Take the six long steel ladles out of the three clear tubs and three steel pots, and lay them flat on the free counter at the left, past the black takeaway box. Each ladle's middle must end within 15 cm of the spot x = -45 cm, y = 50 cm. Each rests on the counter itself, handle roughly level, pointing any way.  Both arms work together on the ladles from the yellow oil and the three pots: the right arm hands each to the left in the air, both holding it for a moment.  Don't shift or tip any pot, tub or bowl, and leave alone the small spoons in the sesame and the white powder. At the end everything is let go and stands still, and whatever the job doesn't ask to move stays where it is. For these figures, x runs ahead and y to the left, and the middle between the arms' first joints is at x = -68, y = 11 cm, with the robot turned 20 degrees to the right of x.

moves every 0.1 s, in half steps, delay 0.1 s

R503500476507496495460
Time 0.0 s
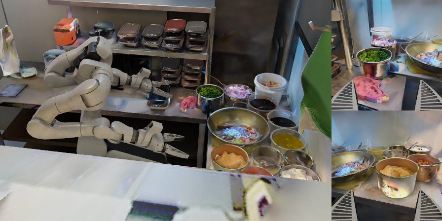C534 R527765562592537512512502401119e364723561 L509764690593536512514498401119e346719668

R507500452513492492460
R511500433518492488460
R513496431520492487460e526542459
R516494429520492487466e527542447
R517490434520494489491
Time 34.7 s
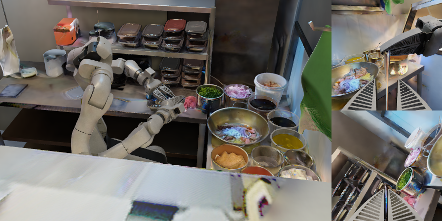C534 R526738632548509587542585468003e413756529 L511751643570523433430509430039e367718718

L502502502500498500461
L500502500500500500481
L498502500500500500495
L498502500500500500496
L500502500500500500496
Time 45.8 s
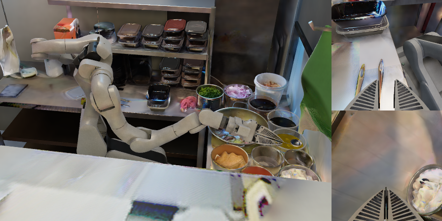C534 R627735539595520475470585456003e470753574 L420786709566571477468499405033e337674668

R452470540495478493497 L535484462495504489500
R449476546493476495497 L538484461495504489500
R449476550493476493497 L540484461496506487500
R449482551493476493497e458516482 L540482461494506487500e500500512
R450486556493474495497e464514483 L540482461493506489500e500498516
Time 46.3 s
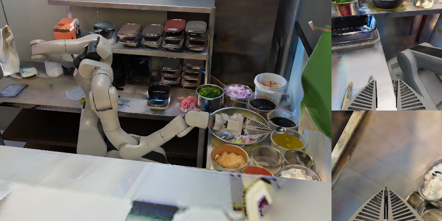C534 R616728548599514492484584448003e461759568 L427784701570565472464498407039e337676666

R451488560494474497497 L537480463495508489500
R453492560494474497497 L539478463496508487500
R453494562496474497497 L541478463494508487500
R453496562496474497497 L541476463494508487500e499508520
R471498538496484499497 L527482479495506491500e500500518
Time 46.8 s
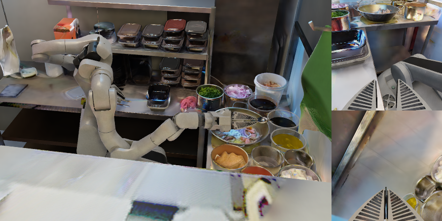C534 R603725563598510515500582442003e452762562 L437779690574556463458497409039e337678669

R473504539496484499497 L525482481497506494500
R462504555498478500497 L532478474495506491500
R455506564498474502498 L539474467493508489500
R472504541498484500498 L527482479495506491500
R472508541498484500498 L529480482497506492500
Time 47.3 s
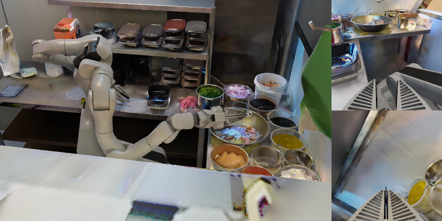C534 R595725575594511532511580442003e449763557 L444775684576549457452497412039e337679672

R464512556500480502497 L536474477495508491500
R457514565497476504497 L540470471493510489500
R472508541498484502498 L527480479495506493500
R473512539500486502498 L529480482497506494500
R462516553499480504498 L535474479495508491500
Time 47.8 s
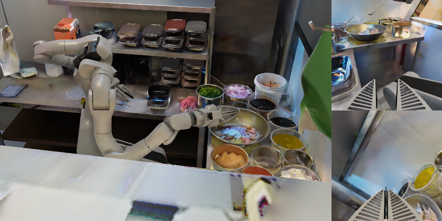C534 R588728585589513544517580442003e447763554 L450771679576544451447497415039e337682675

R455520562499476506498 L542470475493508489500
R473514539499484504498 L528480484497506494500
R471518536499486504498 L528478484497506494500e504504529
R459520551499480504498 L537474481495508491500e507506537
R451524562499476506498 L542470475495510491500
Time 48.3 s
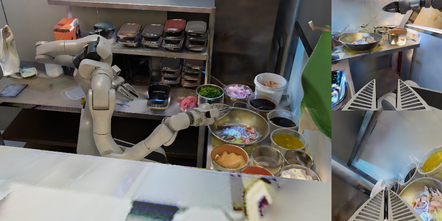C534 R579731597580515558524580445003e446763551 L458765673575537445441498419039e338685681

R468516542499484504498 L528480484497506494500
R467516538499486506498 L530480484499506494500
R453520550499480508498 L539474481497506494500
R444524557499476508498 L543470478497508492500
R465518536499486504498e494496471 L530480486499504494500
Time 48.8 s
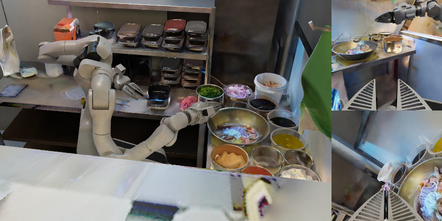C534 R568735609569519570529581449003e446762547 L466760668573532439436500423039e340689688

R463516533499486504498e490496466 L530482486499504496500
R448516539499482506498 L539478481497506495500e515514538
R437516548499478508498 L545474478497508494500e518520545
R459516531497486506498 L528482484499506496500
R458512527497486504498e499492466 L530484484499504496500
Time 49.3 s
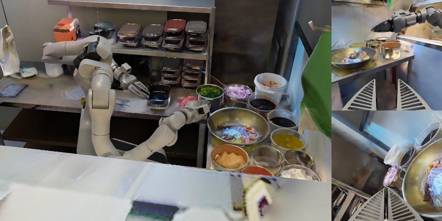C534 R557739618557523579532582453003e445761540 L474756664571528435432501426039e343693695

R441510536497480506498e496488457 L541480481499504496500
R432510539497478508498 L548478476499506494500
R458508525497488504498 L530484484499504496500
R455506522498486502498 L531484482499504496500
R436504528499482504498e495486463 L539484477
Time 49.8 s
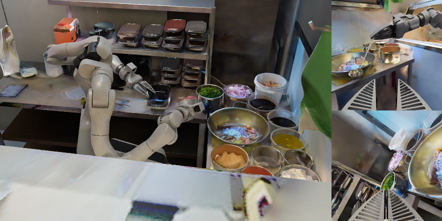C534 R545740624546526585535583456003e445759533 L483753660570526433430504429039e346698701

R425504532497480506498e496482453 L546482474499504496500
R453504522497488504498 L531486482
R455500516497488504498 L526488485499504496500
R447498519499486504498 L528488484
R445500517497486504498 L530488484
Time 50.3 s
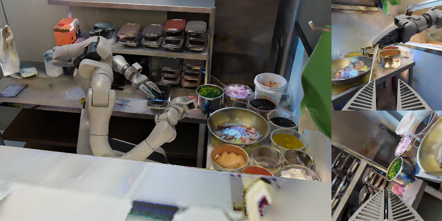C534 R532740630534529590538583459003e444756527 L491751655568524431428505430039e351704707

R451500516497488504498e498484469 L524490485
R466500512498492502498e498486473 L515492490498502498500
R472498510500494502498 L513492492
R474496511502494502498 L515494494
R477498509502494502498 L513496494
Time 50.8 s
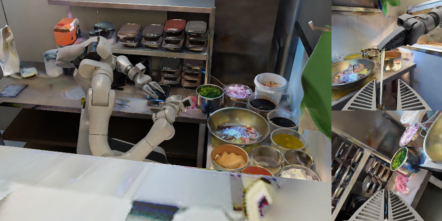C534 R523740632527531591540583461003e444754521 L495749653568524431428506431039e354707710

R477498509502494502498 L511494493
R477498509500494502498e500490484 L509494495
R479498507e500490482 L507494495500502498500
R483498506500496502498 L507494495
R483496506 L509496495
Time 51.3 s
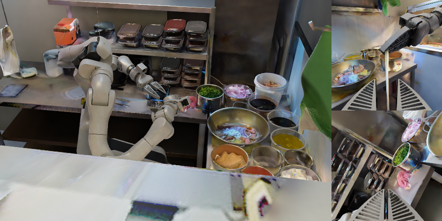C534 R520740633523532592540583461003e444753519 L497749652568523430427506431039e356709712

R487496506 L506496497
R493498505 L504496499
R497498504 L502496498
R497498504
R497498504
R495498503
hold
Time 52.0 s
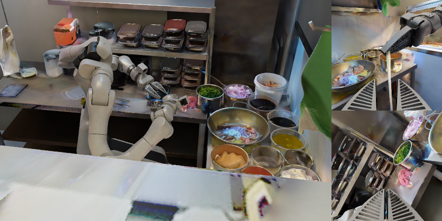C534 R518740633522531592540583462003e443752518 L498749651568523430427507432039e357709712

hold
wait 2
L508506487494498499500
L516512474490496499500
L512510486494498497500
L512506489498498498500
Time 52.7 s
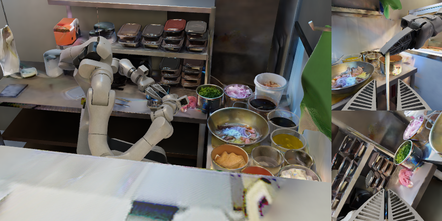C534 R518739634522531592540583462003e443752519 L500749648569520430428503430039e358712712

L514508484498498498500
L514508484
L512508487498500498500
L509508491
L509506495
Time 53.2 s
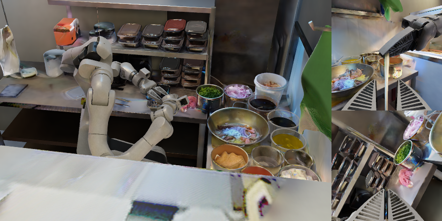C534 R518739634522531592540583462003e443752519 L503751644570517430429502430039e361716713

L507504495
L507506493
L509508493
L507506493
L504504499500500500461
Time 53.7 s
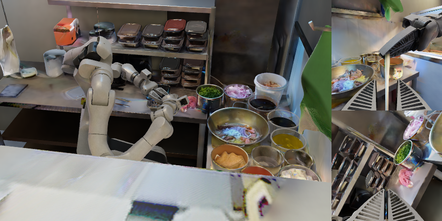C534 R518739634522531592540583462003e443752519 L505751642570516430429502430039e362718713

L500504500500498500461
L500504500502498500481
L500504502502500500494
L500504502502500500494
L498504502500500500494
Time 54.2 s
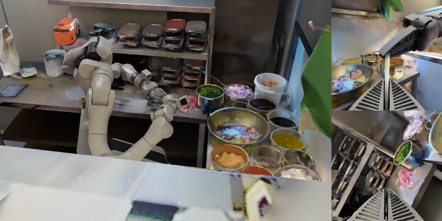C534 R518739634522531592540583462003e443752519 L505751642570516431429502429007e363719713

hold
hold
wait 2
R500500500500498500530
R500500500500498500530
R502500500500500500520
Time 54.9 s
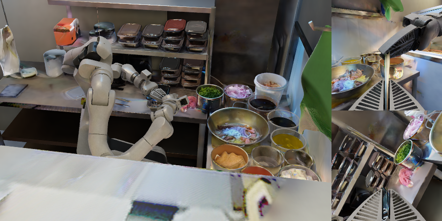C534 R517739634522531592540584462011e443752518 L505752642570516431429503429007e362719713

hold
hold
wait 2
R497494479
R493488461
R501494446500502502500 L487490520504496501494
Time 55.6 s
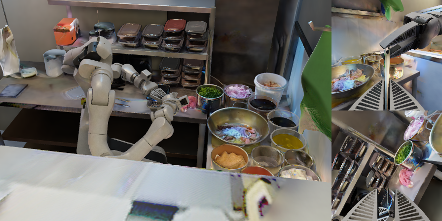C534 R517738633522531593540584463031e444752518 L505752642570516431429502429007e362719713

R512502441499504504500 L474482543508494499494
R529512451497506504500e492478471 L465480552506492497494
R539518465497508506500e498480473 L462478555506490497494
R549522466497512506500 L462478559506488499494
R535514479498508502500 L475486535504494501494
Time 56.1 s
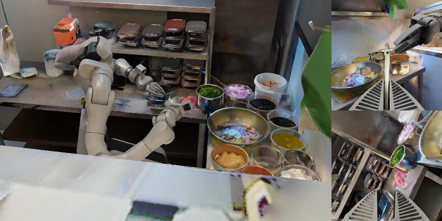C534 R523739621525532592536585461031e442747512 L499748654575520437434509425007e353708707

R539514481500510502491 L477488537504492499494
R553516479499512504491 L471480551505490497494
R562518478501514504500e507494493 L465478562504488499494
R547514482500510502500e503492492 L476486543504492501494
R543514482500512502500 L476490543502490500494
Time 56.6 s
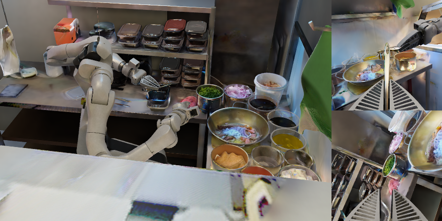C534 R533742616531532589530586458021e443747512 L492744665580521443440513421007e345699698

R554516477501514504500 L472484555502488500494
R564518474501516504500 L467484566502484500494
R547512480500512502500 L478492545502488500494
R545508480502514500500 L479494550500488500494
R556512475504516503500 L473490561500486502494e486488454
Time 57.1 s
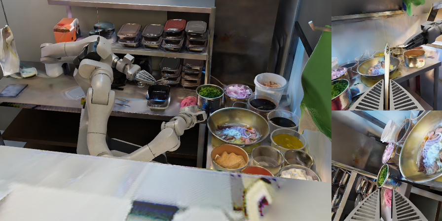C534 R545745612540532586523587457021e444748513 L486741678585523453449514415007e340691689

R562514472504518503500 L470490571500482502494e488488444
R545508480502514500500 L481494548500486502494
R543504480504514501500 L481498550497484504494
R554508475504518503500 L475498561495480503494
R565510470504520503500 L472502573495478505494e494496455
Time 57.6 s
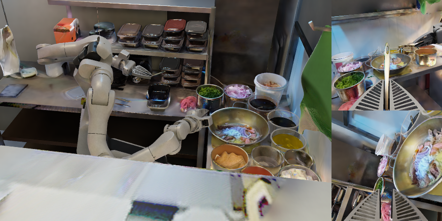C534 R556747606550530581516589457021e444750516 L480739692590524464460512409007e338687680

R543508480502514500500 L483500548497486504494e497508465
R546506476504516501500 L486506546494484503494
R559508470506520503500 L481510562491478507494
R563510468506522503500 L477512567493476509494
R565508467504524501500 L477520562491476509494e500490470
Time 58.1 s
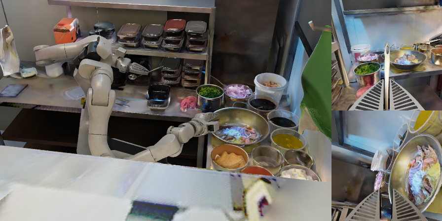C534 R569749600561528574508591459021e444753520 L475741706594527478476506403007e337685672

R569508465506524501500 L477526562490474511494e500496472
R563506468506522501500 L482522556490476511494
R563508466504524501500 L483526548490478511494
R567510465504526501500 L481534548490478513494
R561508466504522501500 L484532542490478511494
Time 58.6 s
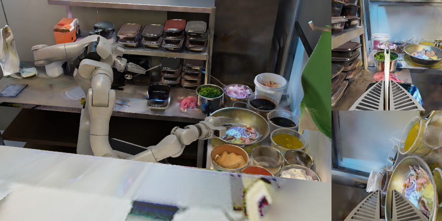C534 R585751593575526561499592462021e445757527 L470747721594535495496497400007e337683667

R561508466504522501500 L484536540490478513494e500500486
R568512463504526501500 L482542540490478515494
R563510466504524501500 L483538536492480513494
R561512468502522502500 L481544534494480513494
R565516465500522502500 L479552535494480517494
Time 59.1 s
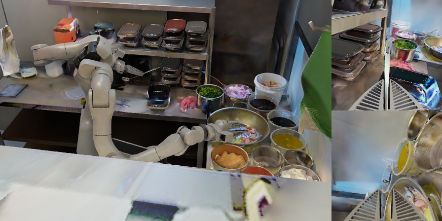C534 R599754586584525548492594466021e448759535 L466756730589545509515490402007e337681666

R561512466502522502500 L480550532494482517494
R559514468500522502500 L480552528496484518494e499514506
R561518470499520504500 L476556529498484518494e499522506
R561518470499520504500 L478556529498484518494
R559518470498518502500 L476556527499486520494
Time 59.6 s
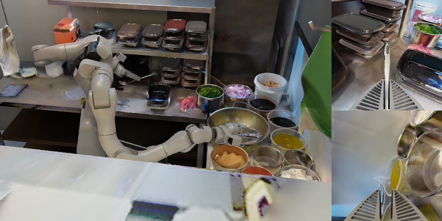C534 R613759579591527532483593468021e455760543 L459770739578558521533490406007e337683667

R550518477498516502500 L481552520500488518494
R541514479498514502500 L484544514500490514494
R534510485498510502500 L488534511499494510494
R524506487498508502500 L495520505499496506494
R518506488498506502500 L495518505499496506494e502520502
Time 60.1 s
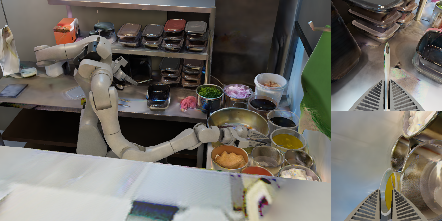C534 R625764574593530520477592469021e463759550 L453783746566570530544496410007e337686672

R515506490 L493518505499496506494e502520502
R515508490500504502500 L495514507501498504494
R513506492498506502500 L497512506501498504494
R511504493 L495512505
R509504493 L497510504499498504494
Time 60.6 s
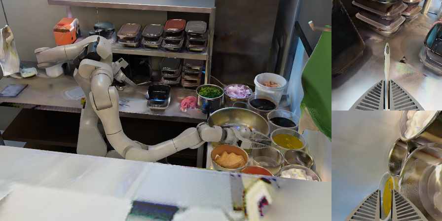C534 R628765572593532517475592469021e465758552 L451787747562572531547498412007e337689673

R509504491500504500500 L497510506
R509502491 L497508504502498502494
R509500495 L497506504
R507500495 L499502504
R505498497
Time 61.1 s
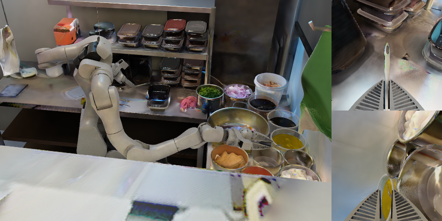C534 R630767571594532515473591469021e467757553 L450789747559574532548499413007e338691674

hold
hold
hold
hold
hold
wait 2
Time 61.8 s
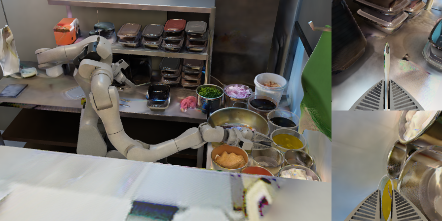C534 R631766571594532515474591469021e468757553 L450789748559574533549500413007e338691674

R518508502498502502500 L500514502
R534514505 L500526502
R546512506 L502532502500500502494
R550512503500504500500 L502536500
R538508503 L502528500
R526502504 L502516502
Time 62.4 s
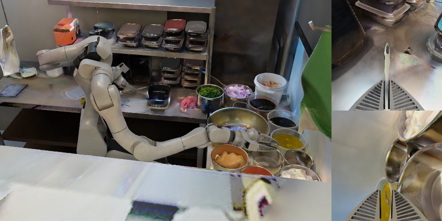C534 R639770572594533512472591469021e474754556 L450797748558575533549500413007e338695676

R512500500 L504506501
hold
R500500500500500500479 L502498500500502498516
R500500500500500500479 L502498500500502498516
L500500498500500500513
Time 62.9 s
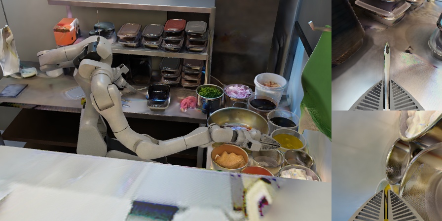C534 R642771572594533512472591469004e476752557 L450798748559574533548500412008e339696677

hold
hold
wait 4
R494480485503500496498 L498484498
R488460470507498493498 L494468497
R479440449514498490498 L495450493500502498500
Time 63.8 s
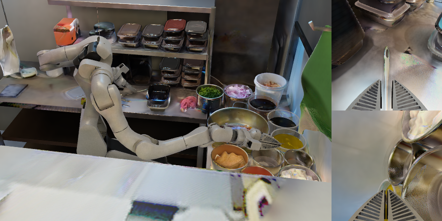C534 R641767571594531513474592470003e476753556 L450796748559574533548501412020e338694676

R472430440515500490498 L496440487498504498500
R463424446514496490498 L503434476497510495500
R455426460512492489498 L509434467497516495500
R440432484506488489498e459516472 L520432460497522492519
R426436508501484490498e453516473 L528434455495528489519e500474488
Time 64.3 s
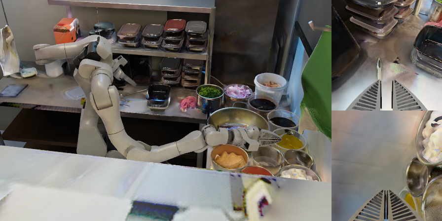C534 R634747558596519519485597480003e469755547 L452780742564572525539497408025e337683672

R414446537499476492498 L535438454493528489511e501490494
R409452544497474492498 L539440453494526487500
R419468543495478495498 L536452457495524489500
R432480543492480497498 L533460464497520492500
R438482540493482495498 L531466466497518492500e500520514
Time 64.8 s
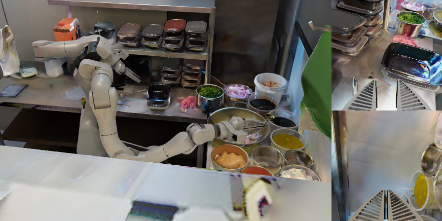C534 R615734567593512536496597477003e459758540 L460766730574567505516490402039e337679673

R461490523496488497498 L519478480497512494500e499530504
R460494529496488497498 L523482483497512494500
R448490539494484497498 L530478474497516494500
R439490548492480497498 L537474465497518492500
R462496529494488497498 L527480479499510494500e502520516
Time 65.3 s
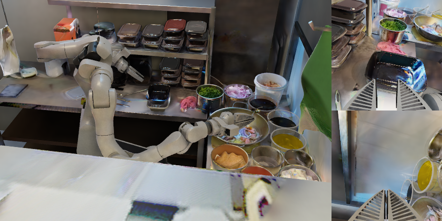C534 R603730576588511547502596473003e454758536 L466761722578563492502486401039e338682677

R461502531494488499498e484502496 L527482477499512494500e504524519
R450502544494484499498 L535482464497516492500
R440504552492480497498 L542480459497518492500
R461504531494488499498 L527486477499512494500
R461506531494488499498 L528490474497512494500
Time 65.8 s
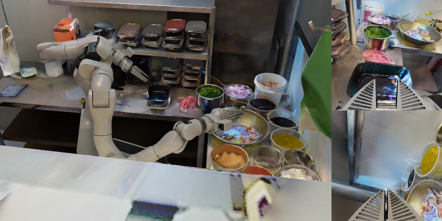C534 R592730586581512557508594468003e450758533 L474757714579558481489484402039e339686683

R452508544492484499498 L535490462497514492500
R442512553490480499498 L542488455497518490500
R461508535494486499498 L528490474499512494500
R461510537494486499498 L526492473499510492500
R449514550492482501498 L533494462499514490500
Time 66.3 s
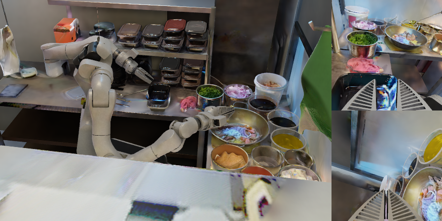C534 R583732594575515565513592463003e448757530 L481755705580553470476482405039e341690690

R438516556490480501498 L538494455499516490500
R459514535494488499498 L526494473501510494500
R457514534494486501498 L524494471501510492500
R446518543492482501498 L528496459500514488500
R436518552490478501498 L533494450500516488500
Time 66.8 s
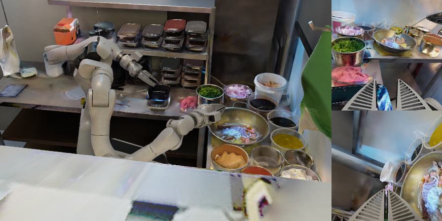C534 R574735603567519572518590460003e447757528 L487755696579548462466482408039e343695695

R457512534494486501498 L524494473501510492500
R455510530494486501498 L520494470501510490500
R442512539492480501498 L522496457502514488500
R431516545490476501498 L525492449502516486500
R456510528494486501498 L516494470501510490500
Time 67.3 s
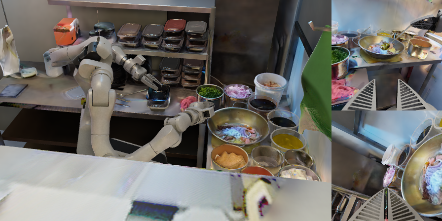C534 R560738614554525580524587456003e447755524 L493754683577540451453486413039e347702700

R454504526496486501498 L512492469501510490500
R439502532494480501498 L514492457502514488500
R426506536492476501498 L517490448502516486500
R455502522494484501498 L512492469501508490500
R453500520496484501498 L508490471502508488500
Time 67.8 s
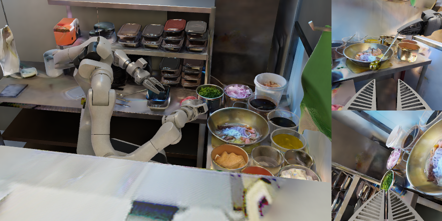C534 R547740621542530586530585456003e449752520 L496753672575534443442491419039e350707704

R436496524494480501498 L508488459504514486500
R424498528494478501498 L509486451504516484500
R451498518496486499498 L508490471501510490500
R452496514496486501498 L506490475501508492500
R444492514496482501498 L502488468501510490500
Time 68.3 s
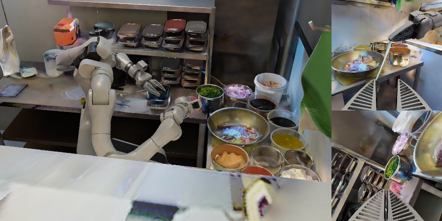C534 R535739626530533590535584458003e451749516 L497751663571528436434497425039e352711705

R444494512496482501498 L502488468504510488500
R454494510496486501498 L503490476503508490500
R467496508498490500498 L502492484501504494500
R471496506498492500498 L504494488501504494500
R471494506500492502498e504484482 L504494488501504494500
